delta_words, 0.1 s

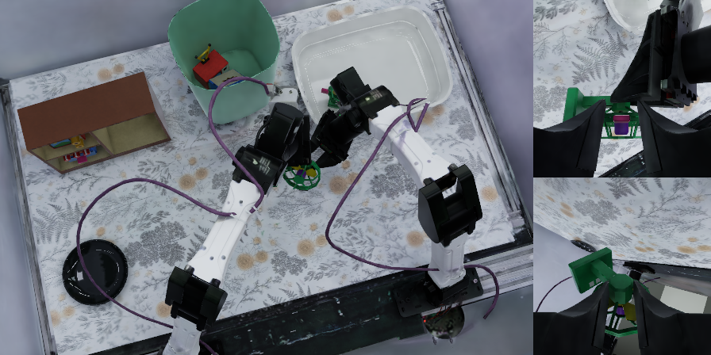R 92 1251 334, -55 81 -21, 75 37 -55, 28. L 66 1190 346, 34 79 52, 94 -33 -11, 36. Camera 1387, 0 97 23, 100 0 0

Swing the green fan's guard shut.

R right 2 down 1 away 4 cw 1 tipright 1 close 28 L left 1 down 1 near 3 tipnear 1 tipleft 1 close 1
